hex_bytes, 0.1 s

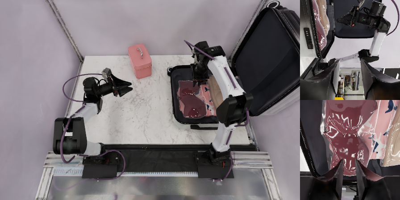R 238 752 532, -3 97 24, 100 1 5, 22. L -123 698 485, 90 0 43, -1 -100 1, 38. Camera 960, -2 87 50, 100 2 0

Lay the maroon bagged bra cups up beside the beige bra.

done
